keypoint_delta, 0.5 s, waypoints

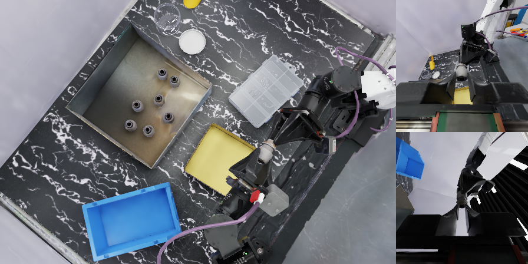R 173 720 79, -54 -11 -84, 49 -85 -21, 18. L 139 701 41, 61 5 79, 76 24 -60, 32. Camera 1027, 0 99 14, 100 0 0

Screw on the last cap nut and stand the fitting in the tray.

R499502491522487488480513511 L500502501479490516528506478
